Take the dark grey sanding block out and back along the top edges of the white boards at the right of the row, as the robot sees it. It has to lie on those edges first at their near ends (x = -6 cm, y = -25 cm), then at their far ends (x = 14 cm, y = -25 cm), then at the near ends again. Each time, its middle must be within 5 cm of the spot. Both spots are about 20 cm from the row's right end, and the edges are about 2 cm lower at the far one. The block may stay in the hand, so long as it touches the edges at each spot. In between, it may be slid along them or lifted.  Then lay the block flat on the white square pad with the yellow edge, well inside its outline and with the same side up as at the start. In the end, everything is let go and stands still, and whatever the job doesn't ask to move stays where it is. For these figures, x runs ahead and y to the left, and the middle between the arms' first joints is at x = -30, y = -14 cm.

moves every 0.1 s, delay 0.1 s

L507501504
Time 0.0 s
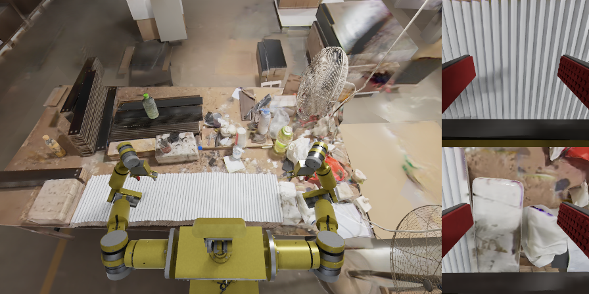C558 R603790374499600500600501501084e631762341 L387789377498600499600502499084e360760344

R498501500 L512499509501500500500
R498501500 L525500515503502499500e498488505
L537501521505504498500e500485508
L543502526507506498495
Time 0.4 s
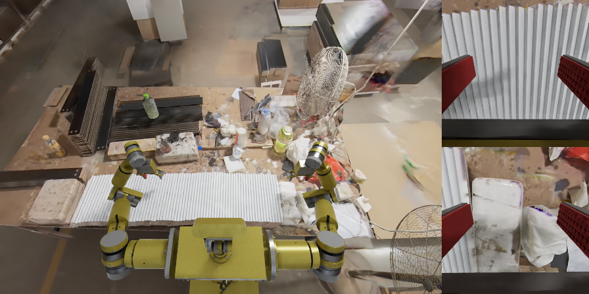C558 R603790374499600500600501501084e631762341 L399791382500600503600501494084e363759347

L552503530509507497495
L554503530511509497492
L554503530512511496500
L554504531512511496494
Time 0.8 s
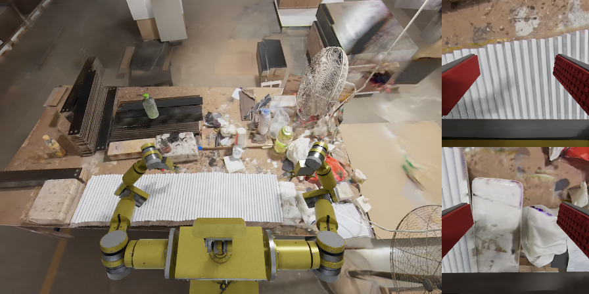C558 R603790374499600500600501501084e631762341 L424793395507598519598497479075e372759350

L553505531512511496500
L552507531512511496493
L551508533512510496500
L549512534511510496494
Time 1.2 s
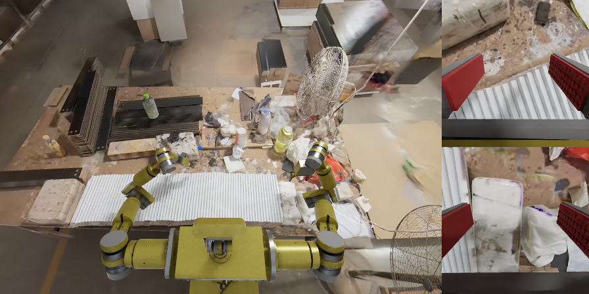C558 R603790374499600500600501501084e631762341 L449796408519592534592495461067e380762351

L548515535510509496500
L543522537509507497500
L539528538508507498500
L530533535505504499500
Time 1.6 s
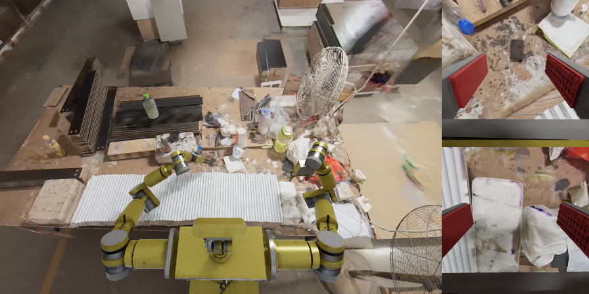C558 R603790374499600500600501501084e631762341 L471806423530585543585497448064e388767350

L524537533503501499500e528513494
L513539525e523516492
L503540516
L497530510
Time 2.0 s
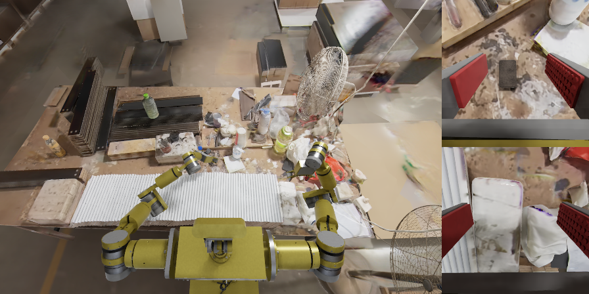C558 R603790374499600500600501501084e631762341 L479825433531584545584497446064e396773347

L496520505
L496511505
L495505504
L495500504e504503498
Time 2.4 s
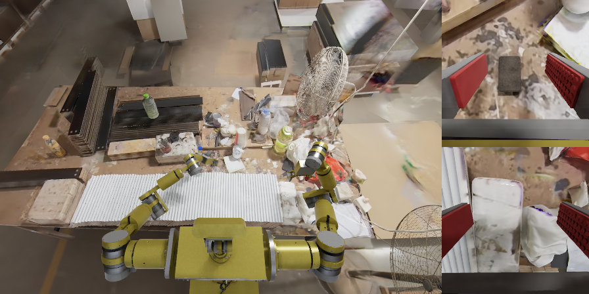C558 R603790374499600500600501501084e631762341 L480829433532584545584497446064e397775346

L495499504e504502498
L496498504
L495498504
L495498504
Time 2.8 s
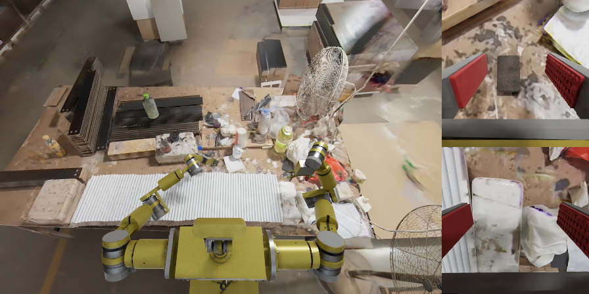C558 R603790374499600500600501501084e631762341 L480830433532584545584497446064e397776345

L495498505
L497499503
L498499501
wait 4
L499504502500500500493
L497509503500499500493
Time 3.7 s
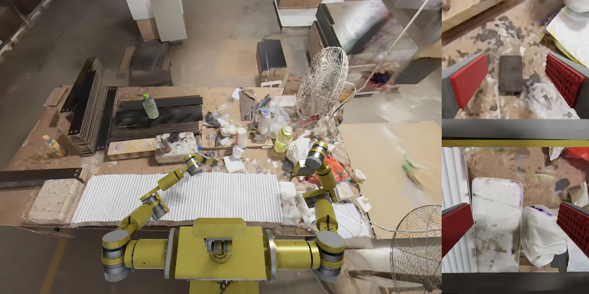C558 R603790374499600500600501501084e631762341 L479830435531583545584497447059e397776345

L496514502499498501485
L497518502499499501491
L499513501500499500495
L500508499
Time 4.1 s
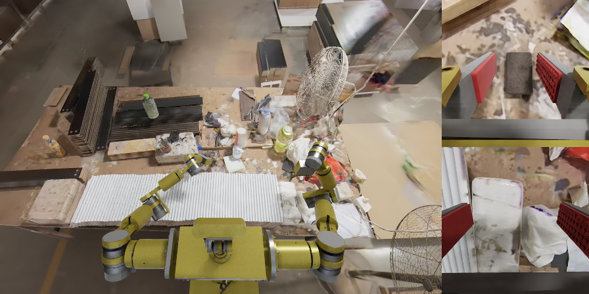C558 R603790374499600500600501501084e631762341 L477836436529584546586498449045e398777344

L500504499500500500492
L500502500500500500492
L500501500500500500486
L500500500500500500493
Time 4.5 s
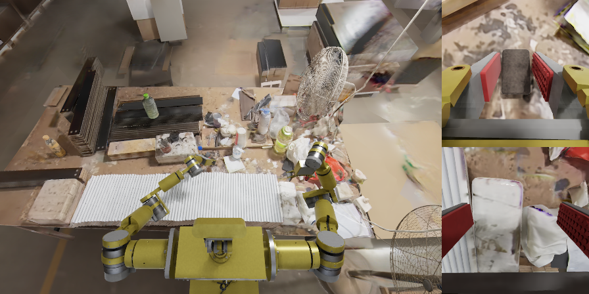C558 R603790374499600500600501501084e631762341 L477837436530584546586498449033e398778344

L500500500500500500489
L500500500500500500490
L500500500500500500490
hold
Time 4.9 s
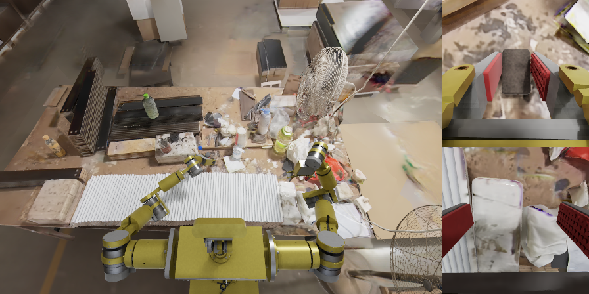C558 R603790374499600500600501501084e631762341 L477837436530584546586498449032e398777344

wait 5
L501493499
L501485498
L502470496500501500490
L504456494500502499490
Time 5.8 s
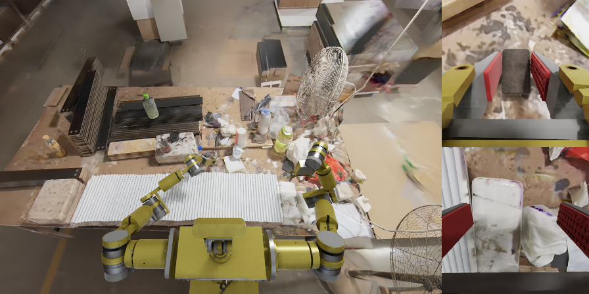C558 R603790374499600500600501501084e631762341 L478831434529584545585498448032e397775345

L510448487500508499490
L515444480500513499490
L522449470500517498490
L528457462500521498490
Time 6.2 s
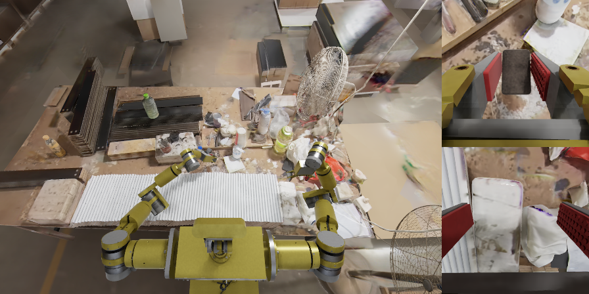C558 R603790374499600500600501501084e631762341 L484809424539584538574496433033e396768350

L530467456500524498490
L531473452500526498490
L530480449500527498490
L530484447499528498490
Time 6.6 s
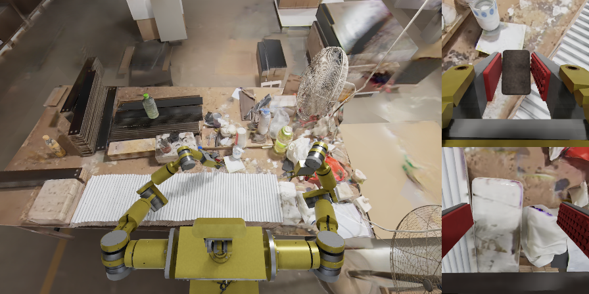C558 R603790374499600500600501501084e631762341 L497797403553583519541494409033e397763352

L529488446499529498490
L529490445499530497490
L528492443499529497490
L528493443499527498490
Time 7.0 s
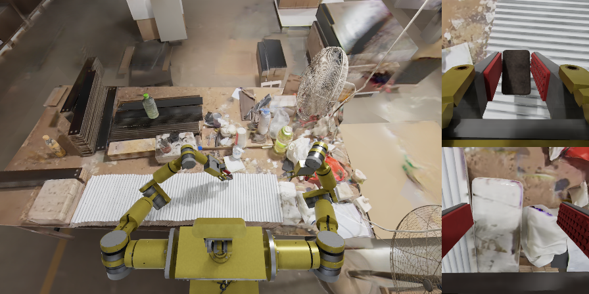C558 R603790374499600500600501501084e631762341 L509792378559581492496493400032e403760353

L528494443499526499490e522486503
L528494443499525498490e524485503
L526498443500521498490
L525501442500518499490
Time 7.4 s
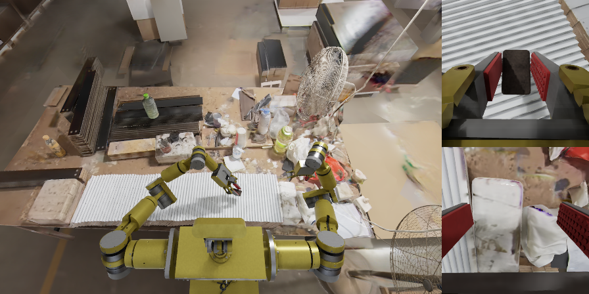C558 R603790374499600500600501501084e631762341 L521790353553579470460493409032e412757353

L517511449499514499490
L510519457499509499490
L504518472500505500490
L501513484
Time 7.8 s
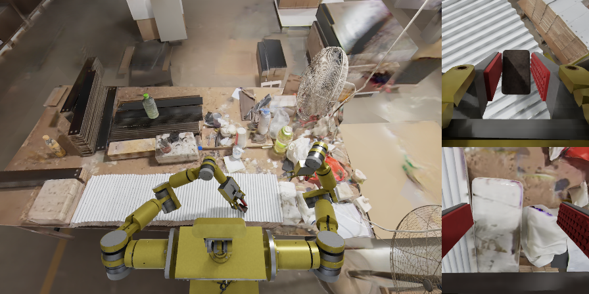C558 R603790374499600500600501501084e631762341 L525797334548579461445492417032e418760350

L500507493
L500502498
hold
hold
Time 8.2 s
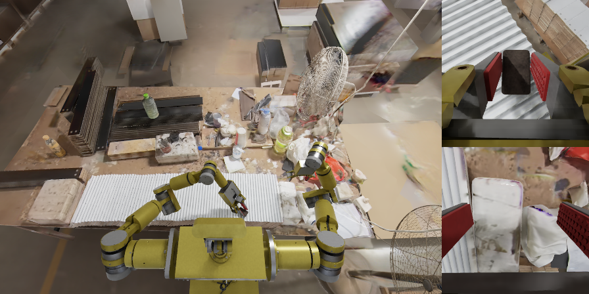C558 R603790374499600500600501501084e631762341 L525798332548579461445492417032e418762349

L498502500
L497504500
L496506500
L494508500
L494507500
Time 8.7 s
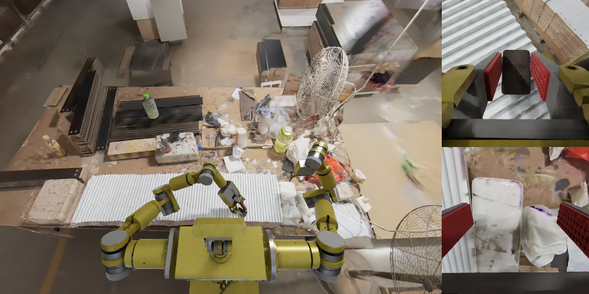C558 R603790374499600500600501501084e631762341 L523800332548578461446492416032e416764349

L495506500
L497503500
L499501499
Le502504497
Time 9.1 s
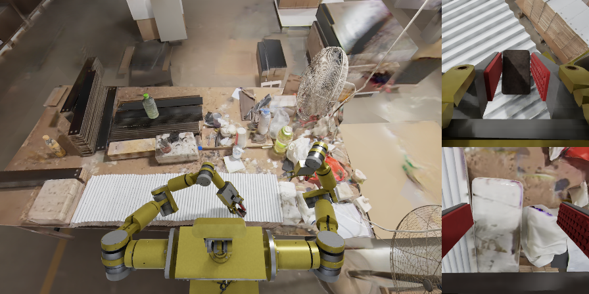C558 R603790374499600500600501501084e631762341 L523801332549578462445493416032e415765349

hold
hold
hold
hold
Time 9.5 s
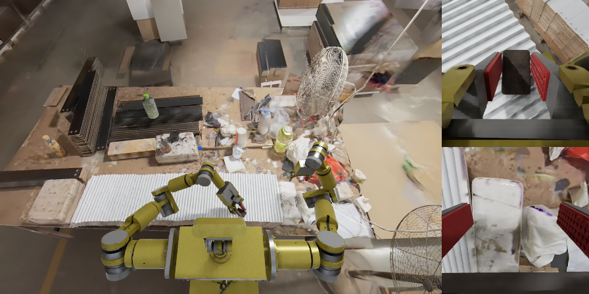C558 R603790374499600500600501501084e631762341 L523801332549578462446493416032e416765348

L505494500
L510488501
L508489507500498500490
L504492513500497500490
L502497527500494501490
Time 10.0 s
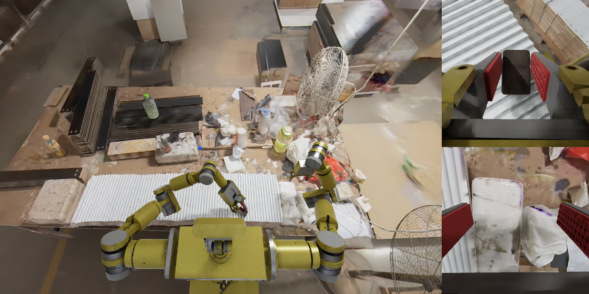C558 R603790374499600500600501501084e631762341 L525798335549579462447492415032e418763349

L500500539500491501490
L500503548500489501490
L500505555500488501490
L500505556500487501490
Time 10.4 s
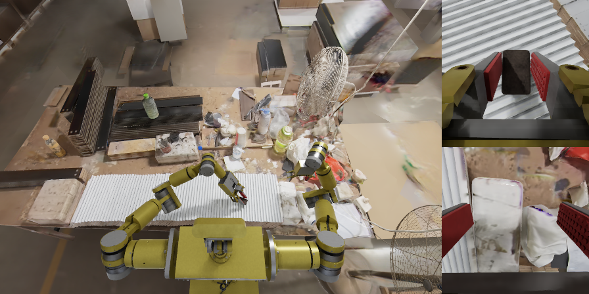C558 R603790374499600500600501501084e631762341 L526799358554579472464491407032e417758351

L500506554500487501490
L500506546500490501490e499482506
L500505539500492501490e501482506
L497507527500494501490
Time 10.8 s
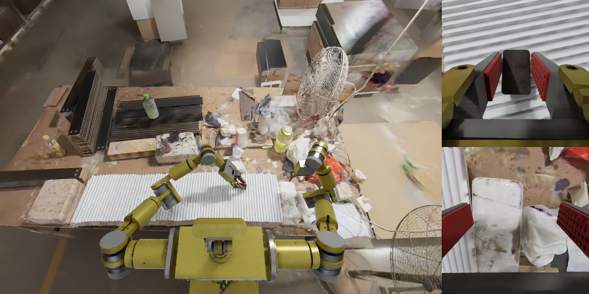C558 R603790374499600500600501501084e631762341 L526802376556580479478491403032e417753353

L497508515500496501490
L496508507
L494507501
L494507500
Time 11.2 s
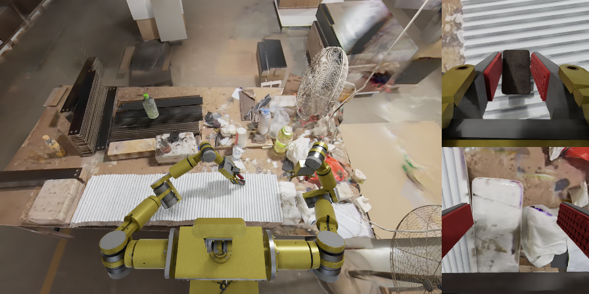C558 R603790374499600500600501501084e631762341 L525805380556581481481490402032e417753353

L495506500
L497503500
hold
hold
